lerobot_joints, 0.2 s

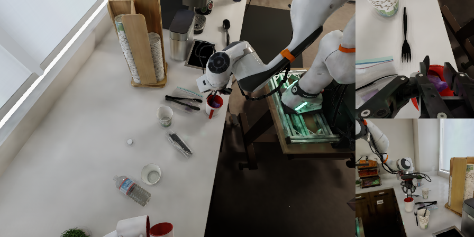R joints -4 12 15 -123 -22 116 -34, 482 23 157, -23 -35 -91, -85 53 1, 30. Camera 695 539 857, 0 -45 -89, -100 1 0
{"j1.pos": -3.5, "j2.pos": 11.6, "j3.pos": 14.7, "j4.pos": -123.4, "j5.pos": -22.4, "j6.pos": 115.8, "j7.pos": -34.4, "grip.pos": 34}

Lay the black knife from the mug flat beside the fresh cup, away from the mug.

{"j1.pos": -3.8, "j2.pos": 13.4, "j3.pos": 14.1, "j4.pos": -123.9, "j5.pos": -23.8, "j6.pos": 119.0, "j7.pos": -33.3, "grip.pos": 34}
